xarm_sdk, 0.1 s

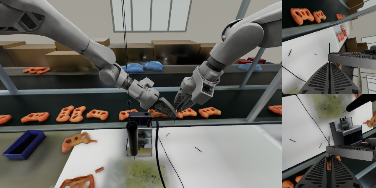R 293 -145 233, 24 27 -93, 27 90 33, 13. L 268 -127 220, -21 -83 -52, -29 -45 84, 2. Base. Camera -117 27 579, 84 -1 -54, -1 -100 0
right.set_servo_cartesian([293.4, -144.8, 232.7, 160.5, 8.5, 160.4])
right.set_gripper_position(90)
left.set_servo_cartesian([268.5, -127.2, 219.7, 121.4, -8.3, -19.5])
left.set_gripper_position(13)
base.move(0.0, 0.0, 0.0)

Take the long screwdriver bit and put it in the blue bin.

right.set_servo_cartesian([293.8, -145.6, 235.4, 160.5, 8.7, 160.2])
right.set_gripper_position(94)
left.set_servo_cartesian([268.3, -127.2, 219.5, 121.4, -8.3, -19.5])
left.set_gripper_position(0)
base.move(-0.1, 0.3, 0.0)
